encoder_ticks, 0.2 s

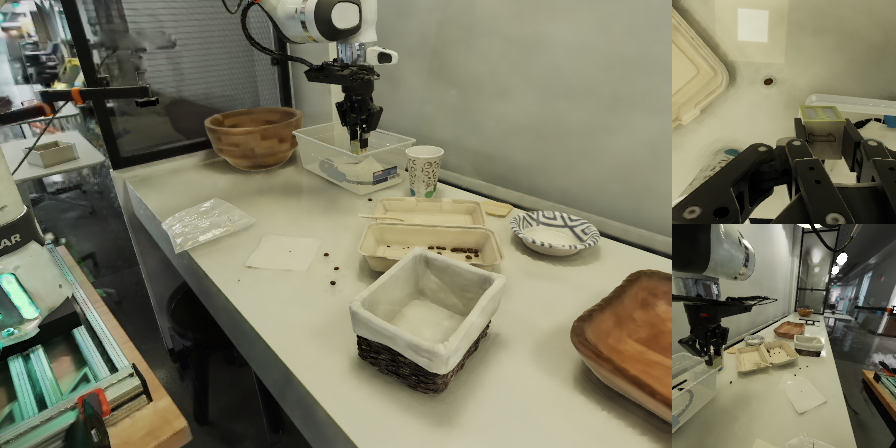R joints 6 39 -6 -88 3 128 1, 706 9 144, -1 0 -100, 4 100 0, 30. Camera 31 -670 413, 58 67 -45, 74 -67 -5
2111,2496,1980,1047,2088,3501,2056,30

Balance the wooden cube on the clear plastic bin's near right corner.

2110,2487,1982,1035,2089,3505,2055,0
